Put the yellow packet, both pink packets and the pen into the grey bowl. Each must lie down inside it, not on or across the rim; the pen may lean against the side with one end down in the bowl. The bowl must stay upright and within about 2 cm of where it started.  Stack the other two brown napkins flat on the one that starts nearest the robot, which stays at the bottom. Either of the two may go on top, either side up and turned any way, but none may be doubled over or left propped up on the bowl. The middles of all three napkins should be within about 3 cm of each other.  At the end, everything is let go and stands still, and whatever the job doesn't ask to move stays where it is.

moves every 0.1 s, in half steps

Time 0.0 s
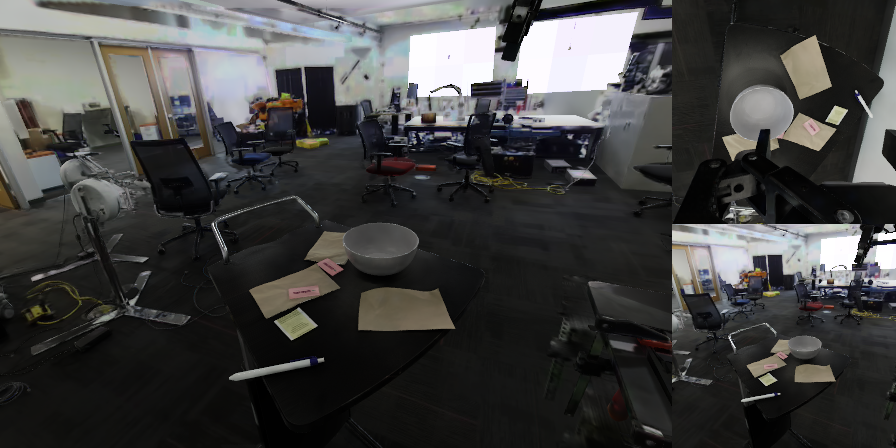C524 R564495382472596491457479412088e668432302

R486512497499502498485
R474524493501504497485
R445548485500508496488
R418568478502512493500
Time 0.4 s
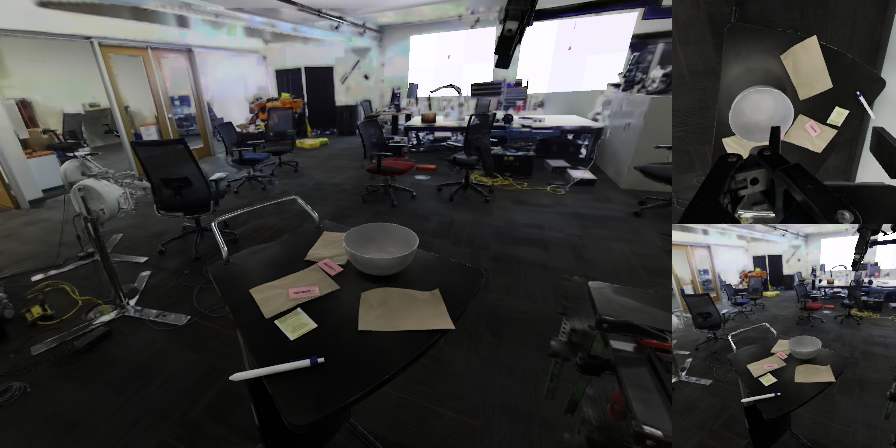C524 R561498381473596491455480413073e665431303

R393592469501516491500
R379606466500518489500
R370614465500520489500
R369616467500520489500
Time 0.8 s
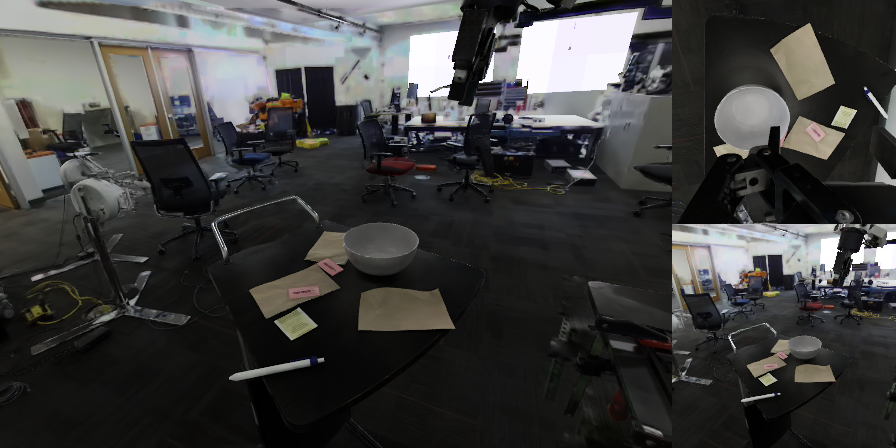C524 R544512375479598494448483416074e653429307

R369614467500520489500
R370612469500520489500
R367606472500522489500
R363604474500522489500
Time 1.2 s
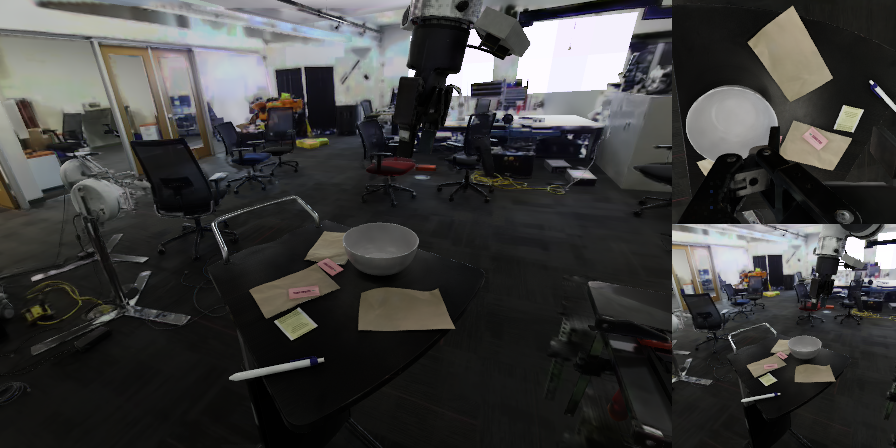C524 R527529369485599496440488421074e635429313

R361606475500522489500
R359608475502522489500
R358610476502520489500
R358610476502520489500
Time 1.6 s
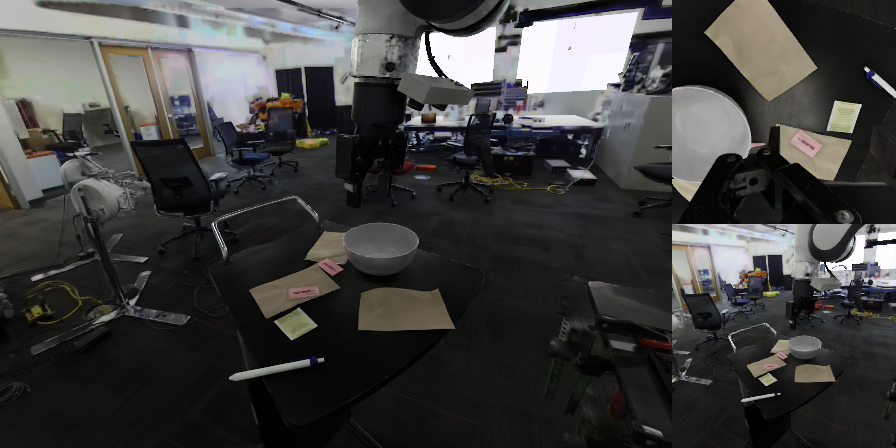C524 R508545363490599497433491426074e615434317

R359612480504520488500
R358612482506522487500
R363618485506522487500
R369624484507522484500
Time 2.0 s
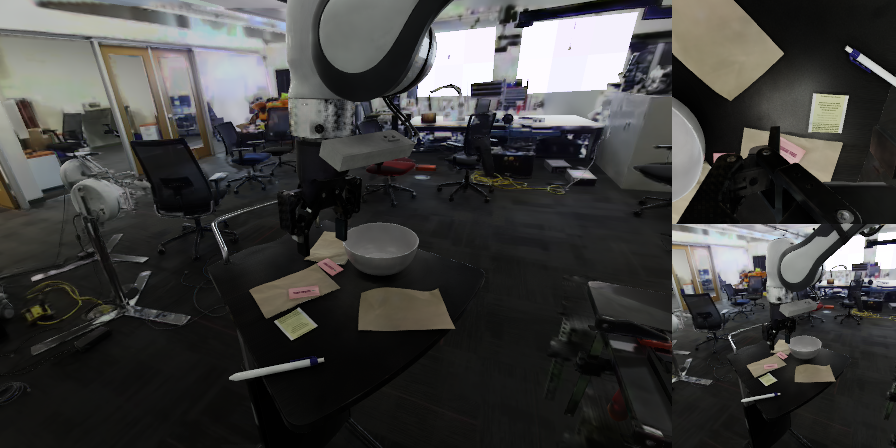C524 R492560359495600498426495432074e597444320

R393628490506516487500
R417628496505510490500
R448616503504506494500
R469600510
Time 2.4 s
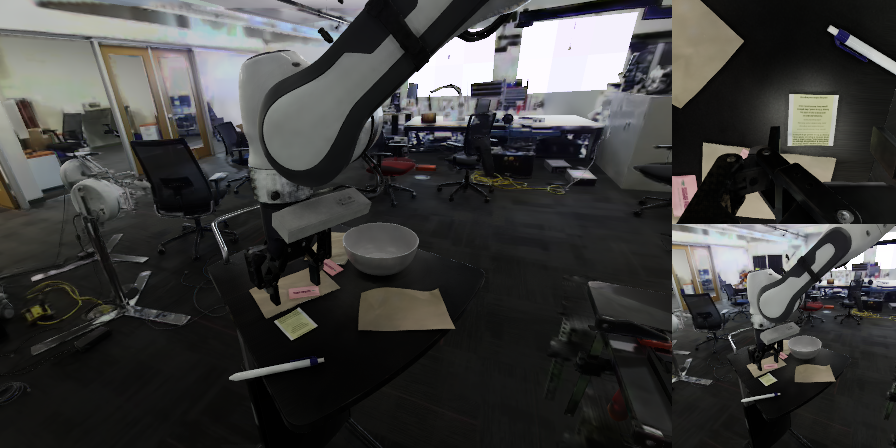C524 R479579356500600499423499436074e581459321

R480574510
R486554508
R490528506
R491512504
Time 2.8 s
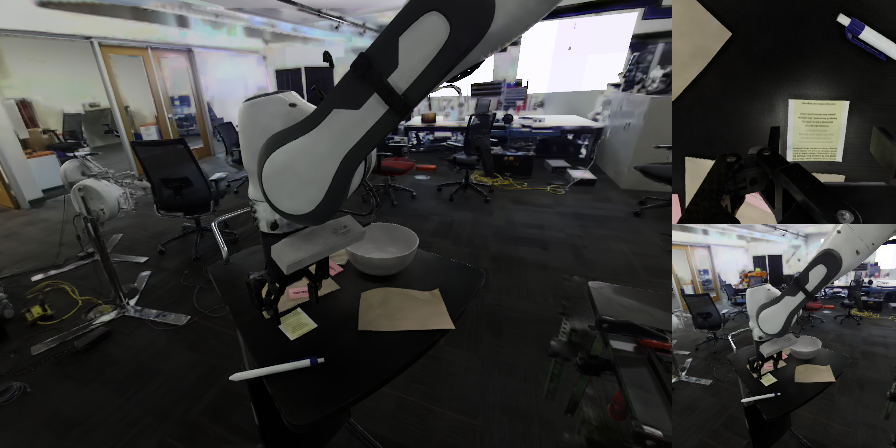C524 R478590356501600500423500437074e576466322

R491500504
R493496503
R494498502
R497500503
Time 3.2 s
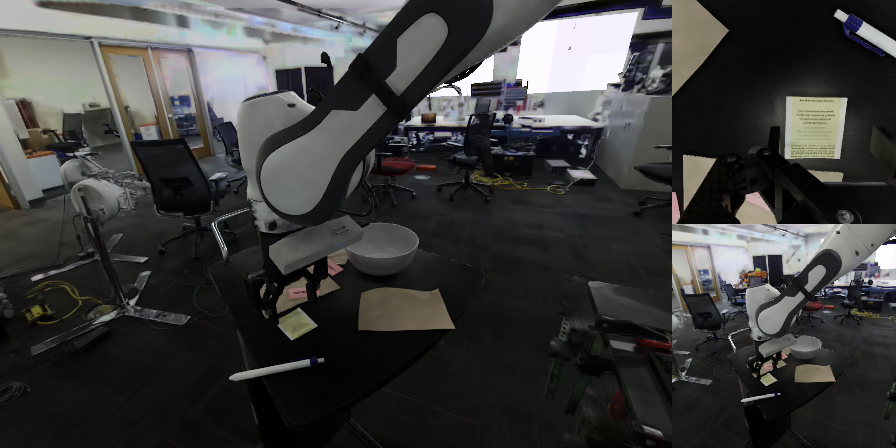C524 R477590357500600500422500437074e576466322

hold
hold
hold
hold
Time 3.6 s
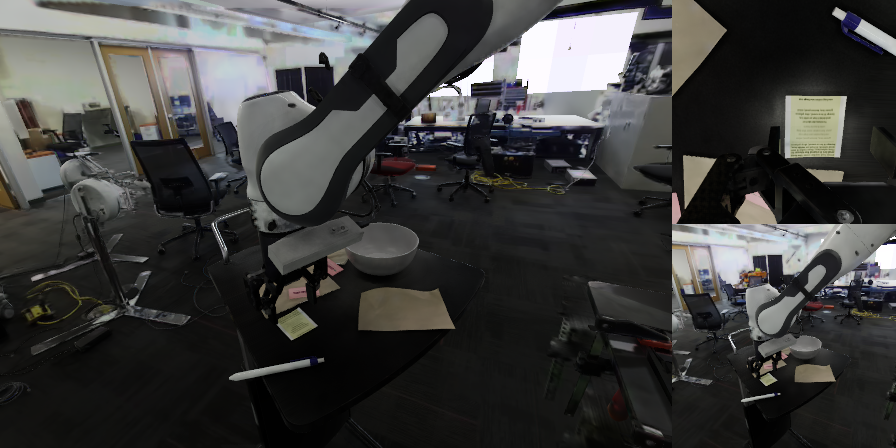C524 R477590357500600500422500438074e576466322

hold
hold
hold
hold
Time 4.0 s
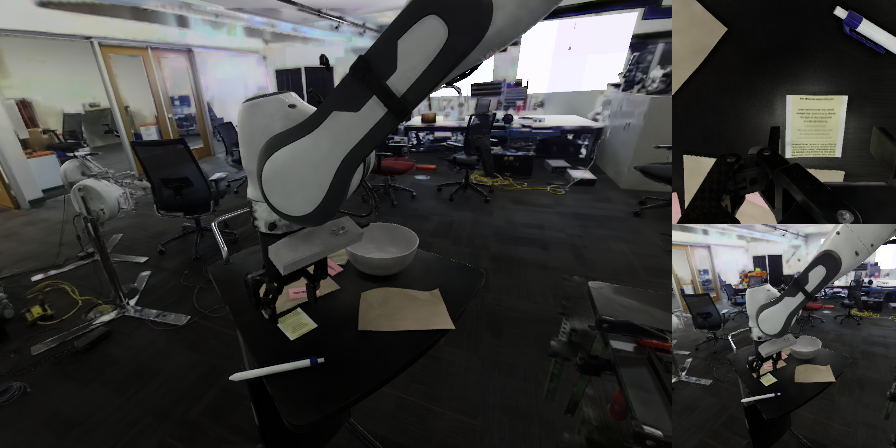C524 R477590357500600500422500438074e576467322

R496508501
R495516504
R490530506
R487540510
R490544508
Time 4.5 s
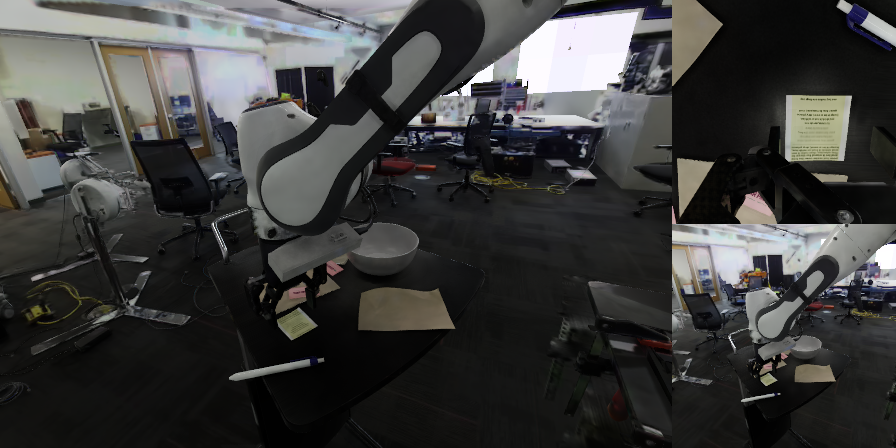C524 R476594358500600500422500438074e574469323

R493542505
R496532501
R498522501
R497512499
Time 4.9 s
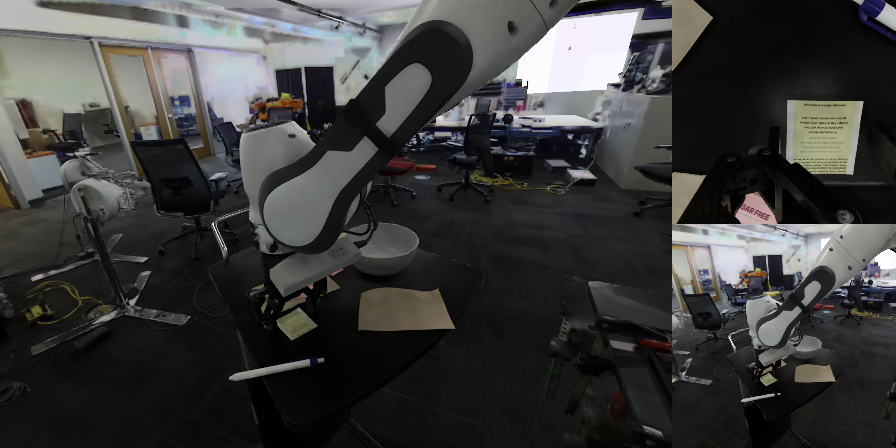C524 R476599358500600501422501438074e573472323

R500504500
R500502500498500501464
R500502500498502501464
R502504499498502501466
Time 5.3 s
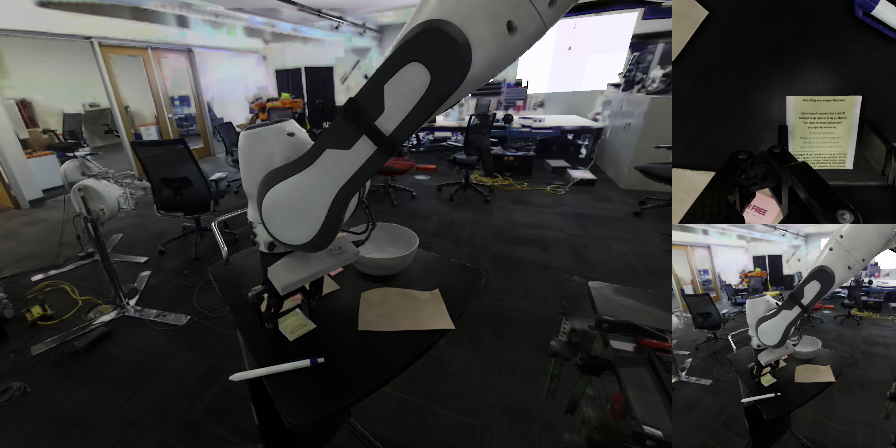C524 R475598358499600501422500438062e573472324

R507508497497500499475
R510508494497500499484
R510508492499500498484
R510508492499500498484
R510508492
R510508492
R510508492
R510508492
R510490492
R510472492
R510438492
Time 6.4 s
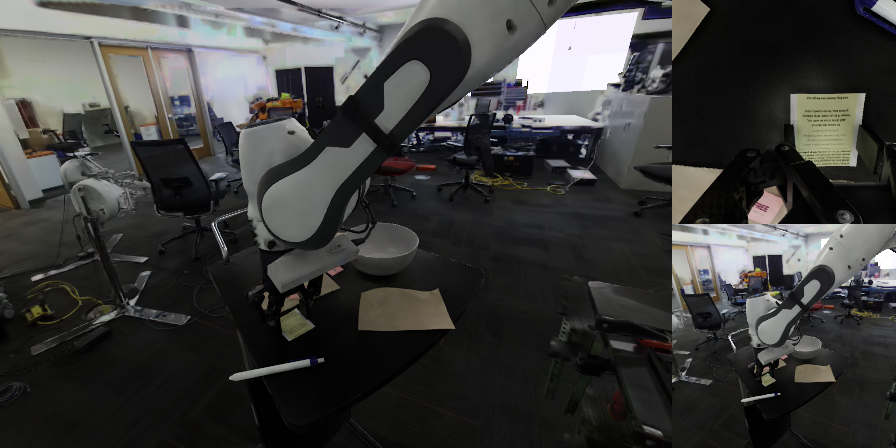C524 R475598359499600501421500438053e573472324

R510404492
R512382493
R517372493
R521390494
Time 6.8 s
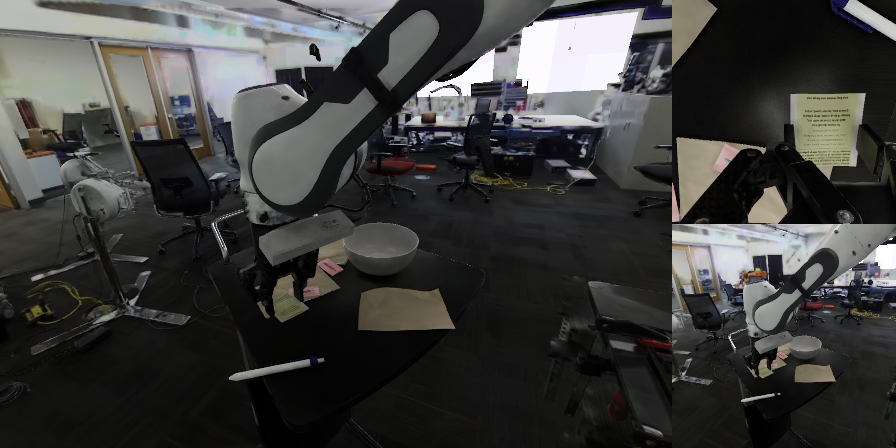C524 R473586359498600500421498438053e576467323

R526412494
R528442494
R526464494500500494490
R526476494500500494490
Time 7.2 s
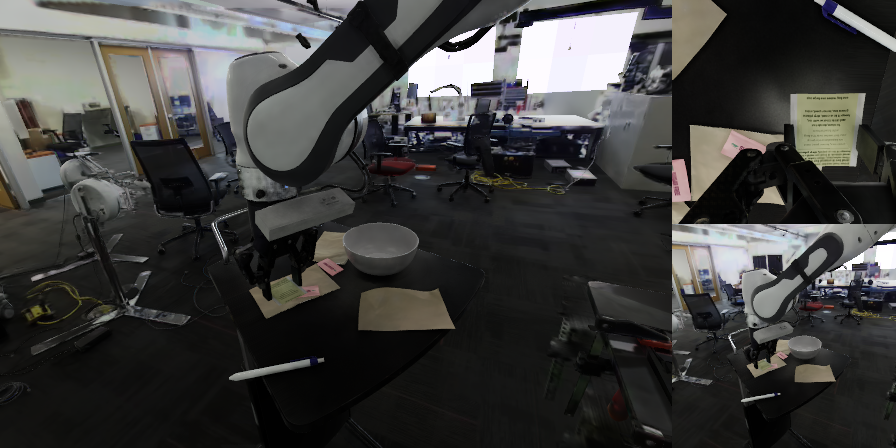C524 R473579359498600500421498438053e578463323

R524480495
R522480496
R520478496
R516478498
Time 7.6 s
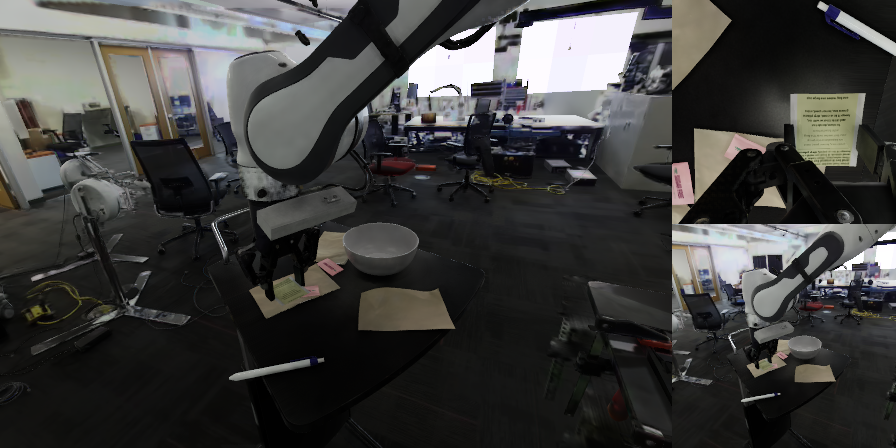C524 R475578358499600499421499438053e578463322

R513482499
R508488499
R506496500
hold
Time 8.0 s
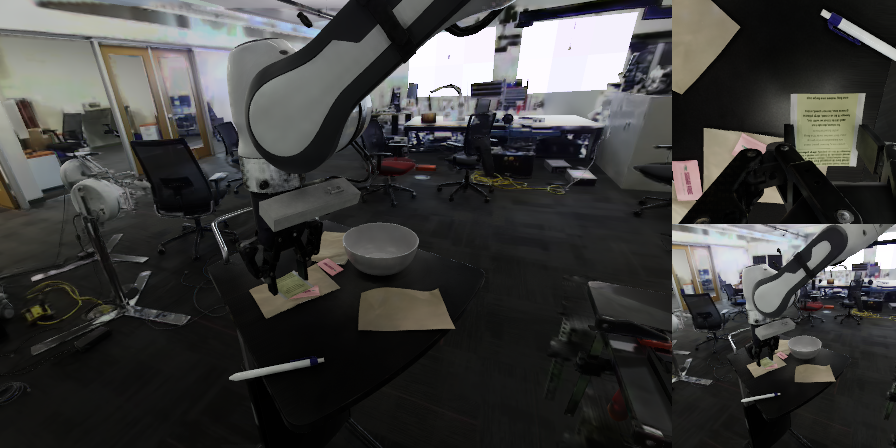C524 R476576358500600500421500438053e580461322

R498506501
R496504501
R494504502
R494502502
R494502502
R494502502
R494502502
R494502502
R496484506
R498468507
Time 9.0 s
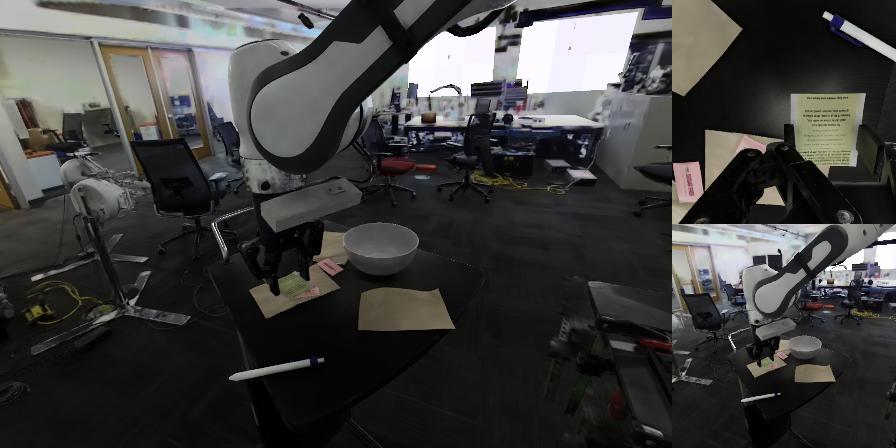C524 R477576358500600500421500438053e580460322

R525462537
R553462565
R592472597
R619482617
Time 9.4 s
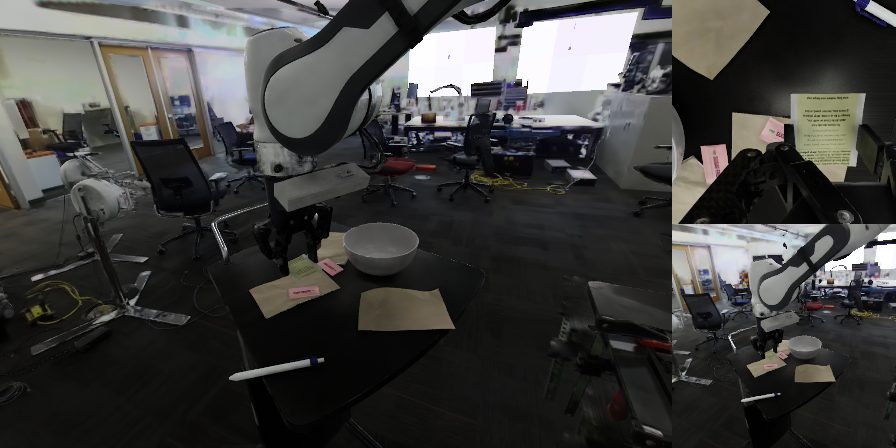C524 R482572369500600501420501440053e583458324

R632488624497494499490
R632490624496494501490
R627492618497494503490
R624492615496494506490
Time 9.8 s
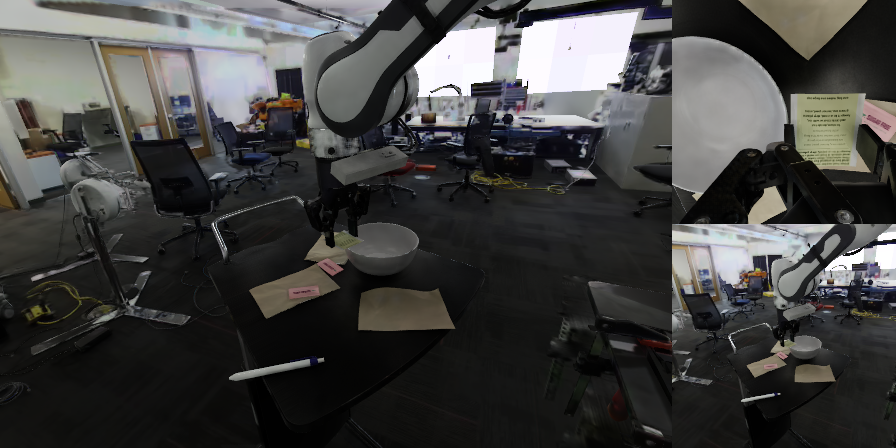C524 R502572391503600502420503441053e590453330

R618500611496494506490
R613508608496494506490
R580546574496494506490
R549582543495494508490
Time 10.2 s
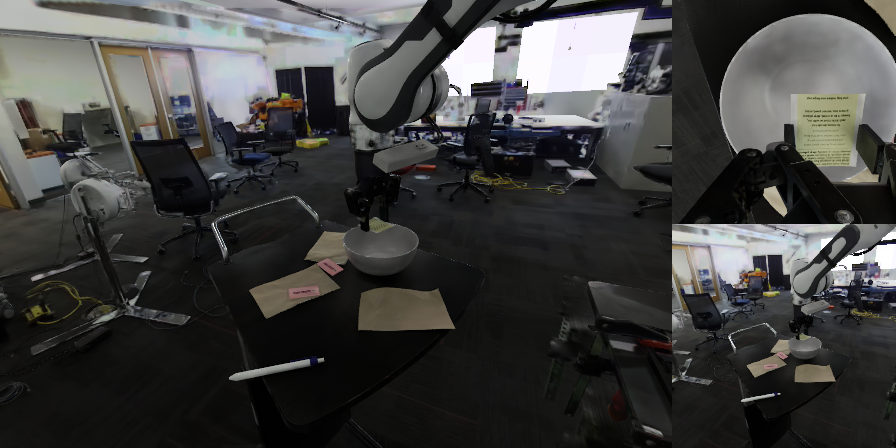C524 R519574408503600502420504440053e594452336

R517600511497494508490
R495610498497494508490
R484594493496494506490
R481576496496496506490
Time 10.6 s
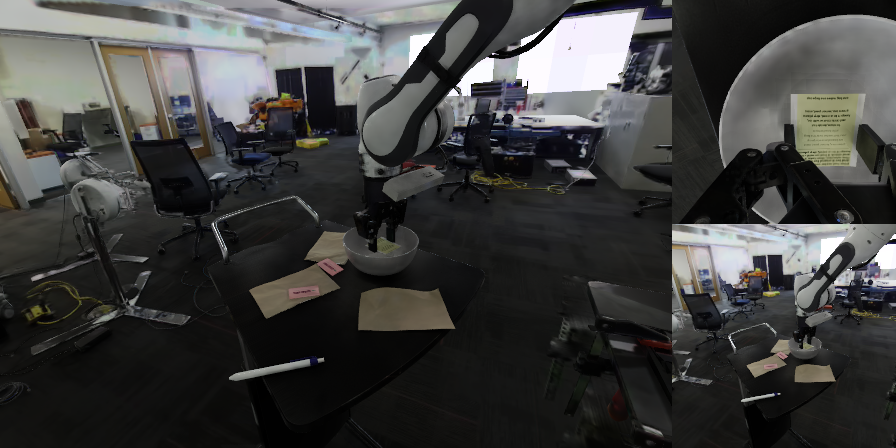C524 R522589408503600501420504440053e592456339

R481544501497496508490
R480520504497496508490
R479506506497496508490
R478502504497496508490
